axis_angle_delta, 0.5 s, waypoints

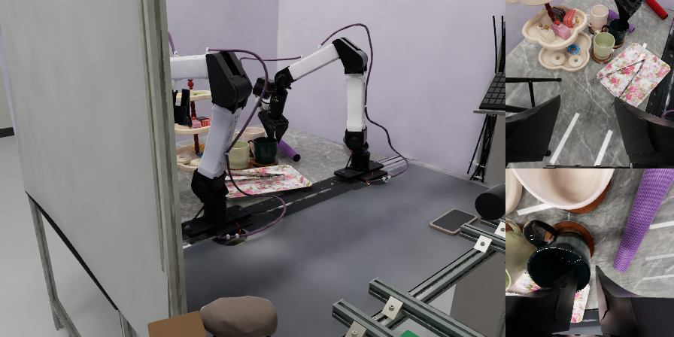R 304 -165 91, 37 -6 -93, -17 -99 0, 30. L 249 270 250, 44 -83 -35, -88 -47 0, 85. Camera -881 879 583, 73 -58 -36, -62 -78 0

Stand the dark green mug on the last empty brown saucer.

right position: -1.1 -2.2 5.6; rotation: -0.05 -0.44 0.90 9.5; gripper: 3.7
left position: 0.0 0.0 0.0; gripper: 8.6
